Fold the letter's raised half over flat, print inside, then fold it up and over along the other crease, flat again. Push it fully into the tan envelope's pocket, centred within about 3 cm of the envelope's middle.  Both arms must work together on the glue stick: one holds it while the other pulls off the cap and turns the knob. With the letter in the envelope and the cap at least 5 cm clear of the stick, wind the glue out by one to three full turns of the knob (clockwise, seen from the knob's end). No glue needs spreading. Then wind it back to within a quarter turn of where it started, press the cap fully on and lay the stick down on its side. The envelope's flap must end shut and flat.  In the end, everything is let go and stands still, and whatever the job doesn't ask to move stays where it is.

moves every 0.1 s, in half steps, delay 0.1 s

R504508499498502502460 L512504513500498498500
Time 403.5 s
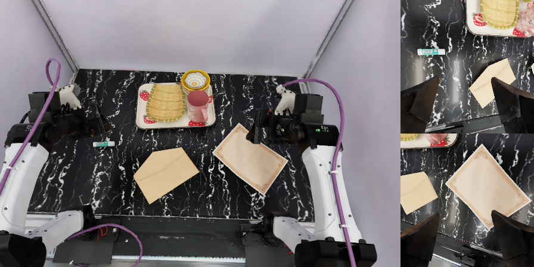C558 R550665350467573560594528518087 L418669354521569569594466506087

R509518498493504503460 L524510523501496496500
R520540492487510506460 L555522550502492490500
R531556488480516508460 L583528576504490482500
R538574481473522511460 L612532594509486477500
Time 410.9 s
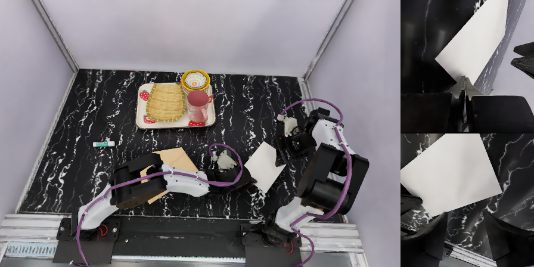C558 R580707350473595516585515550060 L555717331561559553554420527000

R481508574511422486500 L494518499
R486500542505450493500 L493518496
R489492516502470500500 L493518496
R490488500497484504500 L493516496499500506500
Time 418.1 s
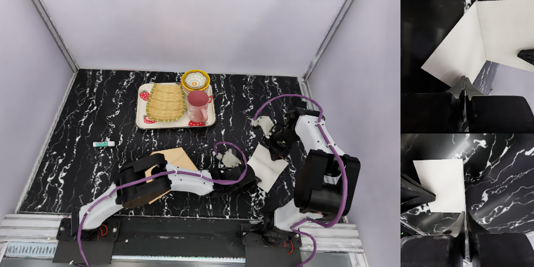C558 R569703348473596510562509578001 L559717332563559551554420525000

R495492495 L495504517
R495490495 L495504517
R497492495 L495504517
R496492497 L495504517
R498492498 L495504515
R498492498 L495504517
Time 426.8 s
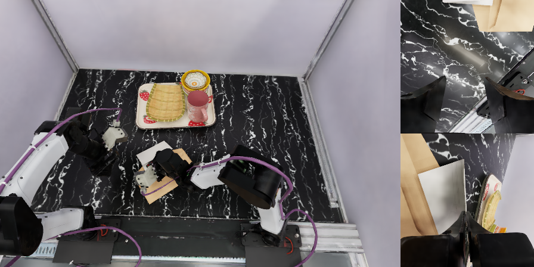C558 R460710352430549552473415545001 L422696332537592513560487421063

R496496491511496506500
R496494489507496504514
R501492486506496501514
R517486475504496501512
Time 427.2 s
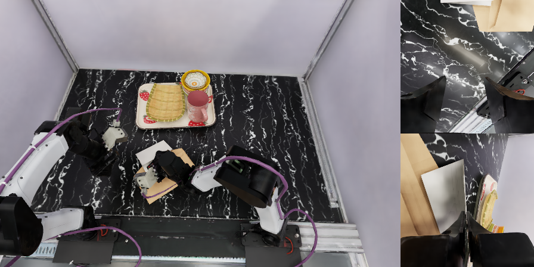C558 R459710352429546553475413542014 L422696332537592513560487421063

R532478463504496499500
R541462457504496501500
R539440457507496505500
R516446473502494498486
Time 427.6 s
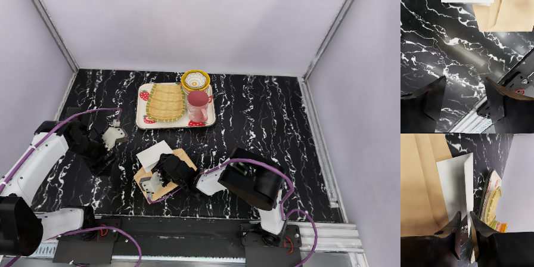C558 R465710348430548552473414543014 L422696332537592513560487421063

R497470485494492487486
R472502498483488470493
R454514507477482461500
R458528504480482467500
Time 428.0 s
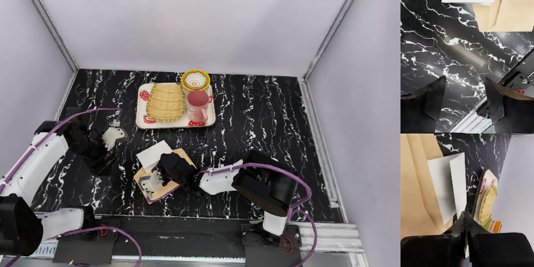C558 R461703348431552550469416545000 L422696332537592513560488421063

R481560494482484468500
R511586486485488473500
R513582488490492480500
R503556495496492491500
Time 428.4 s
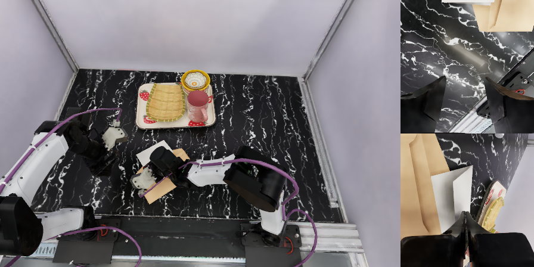C558 R459710348436563543458424549000 L422696332537592513560488421063

R498542498498494498500
R494524499502494502500
R494514501502494502500
R498508498502494502500 L505502505
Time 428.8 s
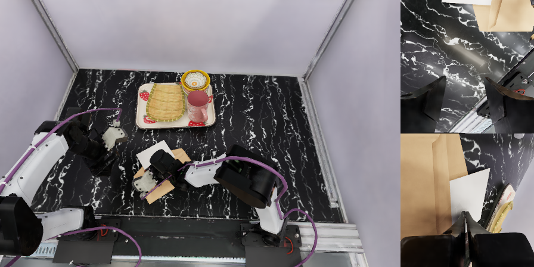C558 R459716348437566542455426550000 L422696332537592513560488421063

R501510496500494500500 L509504508
R503502496 L533510531
R503494495500494498500 L555518552
R503478495500494498500 L579526575
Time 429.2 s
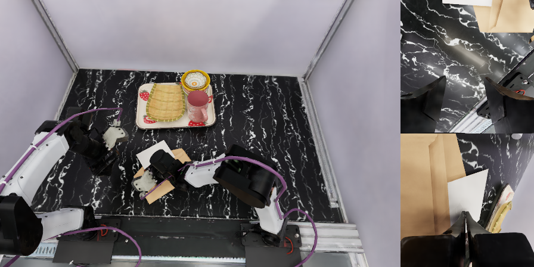C558 R458716348437565542456425549000 L424697334537592513559488420063

R505462495 L589530587
R508450491500492498500 L591530596505494497500
R511436488500488500500 L594528600507492497500
R531438465500470500500 L595528598507492497500
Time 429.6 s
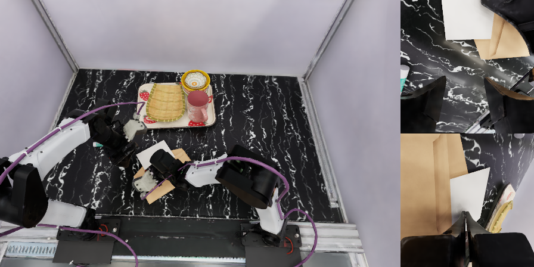C558 R460715348438567541454426550000 L436701344537592510557486419063

R554450441500452498500 L597528597505492497500
R584474415501434494500 L584536582505492497500
R596492397500422490500 L568542567505492497500
R590502394500418492500 L543552541502494498500
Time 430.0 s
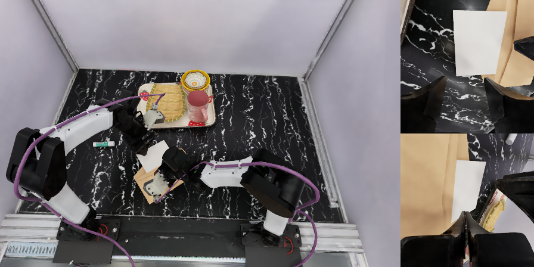C558 R469708342432567530446426541000 L449705357537592512558487420063

R583504392498416491500 L526556523
R557512409497432495500 L517546516
R537522426497448495500 L513538509
R519534445496464497500 L509540498
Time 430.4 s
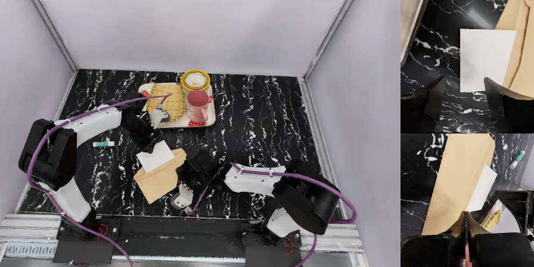C558 R481708332428569510434428523000 L452710362537592514559488421063

R512538458495476497500 L506548491
R508538471496484499500 L504552489
R504540478496488501500 L504552489
R504538482496490501500 L504542489
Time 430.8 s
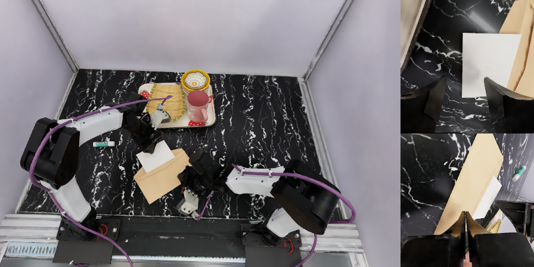C558 R482713328429571503431430517000 L452714362538591515560489420063

R501532484497490504500 L504534489
R501520486499490504500 L504528489
R501512484499490504500 L505526487
R503508484497492504500 L503526484
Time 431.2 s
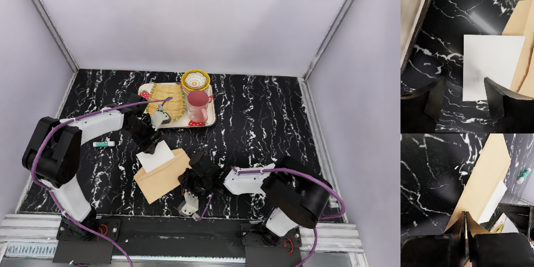C558 R482716328429570503431430516000 L452715363538591516560489420063

R504510482496492501500 L503528484
R505510483496492501500 L503524486
R506512481494492501500 L502516490
R505510483496494501500 L502514492
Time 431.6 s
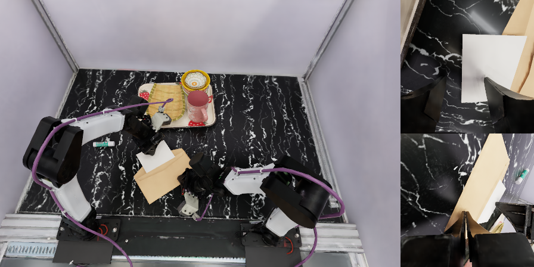C558 R482716328428570502431429515000 L452716362537592515560489421063

R505508487496494499500 L502514490
R504508489 L502514490
R506508491495498497500 L502514490
R507508493 L502514490
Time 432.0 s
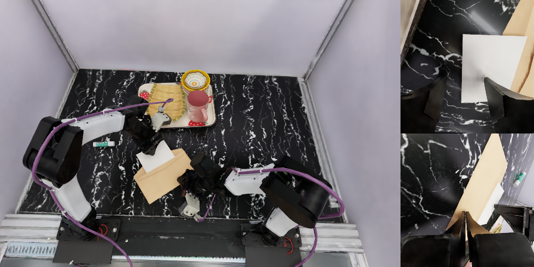C558 R482716326427568500432428514000 L452716362537592516560489421063

R507508495 L502514490
R507508497 L502514490
R507508497 L502514492
R507508497 L502514490
R507508497 L502514490
R507508497 L502514490
R506506499 L502514490
R504506499 L502514492
R504506499 L502514490
R504506499 L502514490
R504506499 L502514492
R504506499 L502514490
R504506499 L502514490
R504506499 L502514490
R504504499 L502514490
R504504499 L502514490
R504504499 L502514490
R504504499 L502512490
R504504499 L502508490
R504504499 L504504489
R504504499 L509498487
R504504499 L518498479
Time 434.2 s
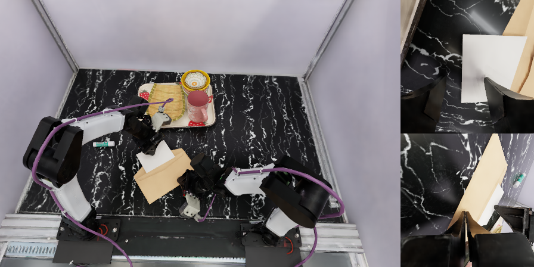C558 R482716326427568499432428514000 L452716362537592516560489421063

R504504499 L528498471
R504504499 L534498462
R504504499 L535498456
R504504499 L530496453497498495500
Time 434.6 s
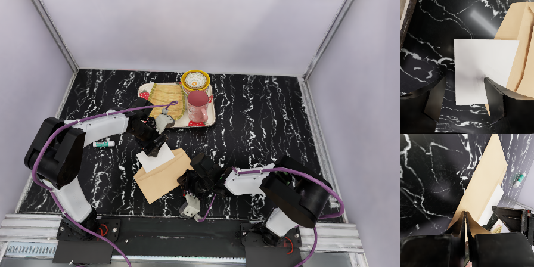C558 R482716326427568499432428514000 L456716360536592516560491420064

R504504499 L528496451495498495500
R504504499 L521496457495498497500
R504504499 L515496464493498496500
R504504499 L509496473493498496500
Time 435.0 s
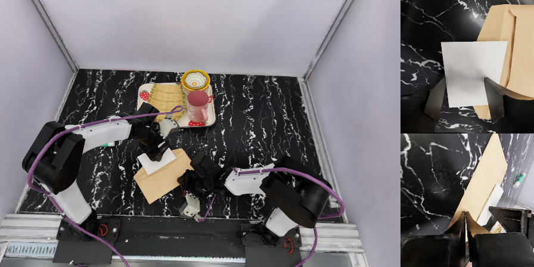C558 R482716326427568499432428514000 L460716356536592517560491420064

R504504499 L505496476495498497500
R504504499 L504496478495500497500
R504504499 L502496478495500497500
R504504499 L502496478493502496500
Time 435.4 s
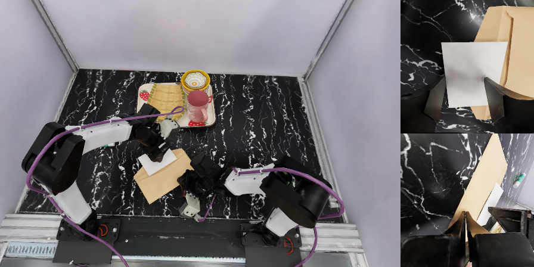C558 R482716326427568499432428514000 L460716355536592517561491421064

R502504498 L502496480493502496500
R502504498 L502496480495502497500
R502504498 L502496482494502499500
R502504498 L501496486
